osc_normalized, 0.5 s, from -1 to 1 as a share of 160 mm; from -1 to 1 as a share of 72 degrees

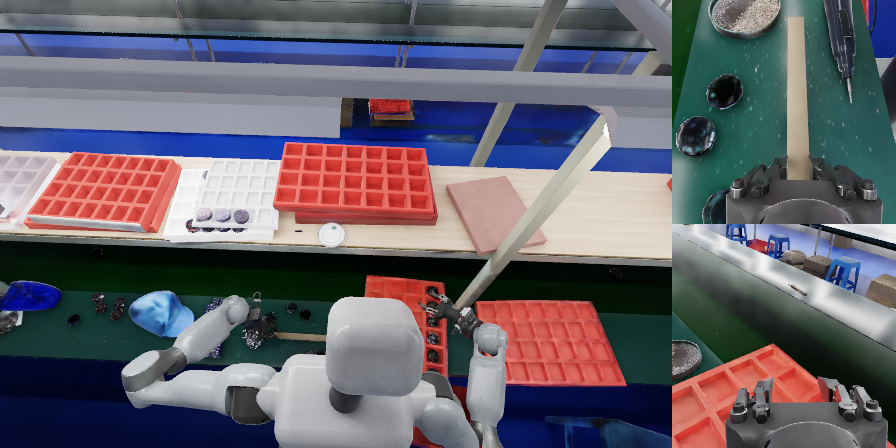R 423 -312 190, 65 55 -53, 70 -70 14, 53. L 303 264 23, -1 -49 -87, -100 2 0, 25. Camera -129 22 1470, 57 2 -82, 4 -100 1

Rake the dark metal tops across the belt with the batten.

[0.000, 0.000, 0.000, 0.000, 0.000, 0.000, -0.19, -0.004, -0.006, -0.021, 0.000, 0.000, 0.000, 1.00]
